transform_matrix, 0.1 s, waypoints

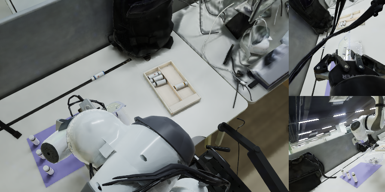R 518 -28 180, 40 -64 -66, -89 -9 -45, 48. Camera 37 102 1117, 41 -30 -86, -59 -81 0
matrix: -0.225 -0.890 0.396 0.518 -0.761 -0.093 -0.642 -0.028 0.608 -0.446 -0.656 0.180; gripper: 0.048

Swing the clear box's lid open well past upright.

matrix: 0.006 -0.962 0.273 0.574 -0.698 -0.200 -0.687 -0.005 0.716 -0.186 -0.673 0.190
